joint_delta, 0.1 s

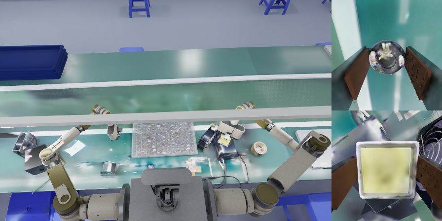R joints -10 34 -86 95 87 -120, 429 -412 150, -18 11 -98, 51 86 0, 71. L joints 16 51 -72 99 -77 -124, 533 350 67, 0 0 -100, -100 0 0, 44. Camera -106 8 1372, 54 -2 -84, -4 -100 0

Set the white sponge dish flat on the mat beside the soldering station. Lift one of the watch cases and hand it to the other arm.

R502500501503502500496 L497500499498497498496
